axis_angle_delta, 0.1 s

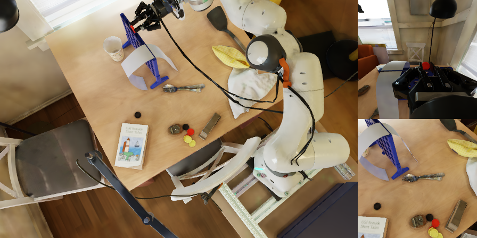R 764 142 264, 4 99 -15, 100 -4 -1, 31. Camera 161 366 1236, 19 -13 -97, -60 -80 -1

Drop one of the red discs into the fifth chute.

position: 0.3 0.1 -0.2; rotation: 0.74 -0.42 -0.53 0.4; gripper: 0.0
